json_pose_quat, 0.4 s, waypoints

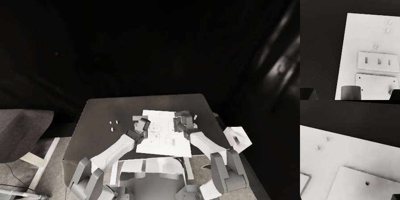R 416 -175 82, 78 16 -61, 19 -98 -2, 38. L 347 81 111, 71 -2 -71, -3 -100 0, 29. Camera -58 20 865, 70 0 -72, -2 -100 -2
{"right": {"position": [0.416, -0.175, 0.082], "rotation": [0.050, -0.893, -0.082, -0.439], "gripper": 0.038}, "left": {"position": [0.347, 0.081, 0.111], "rotation": [0.004, 0.924, -0.013, 0.382], "gripper": 0.029}}

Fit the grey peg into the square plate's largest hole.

{"right": {"position": [0.462, -0.285, 0.095], "rotation": [-0.012, -0.887, 0.024, -0.461], "gripper": 0.037}, "left": {"position": [0.336, -0.037, 0.100], "rotation": [0.014, 0.929, -0.034, 0.368], "gripper": 0.000}}
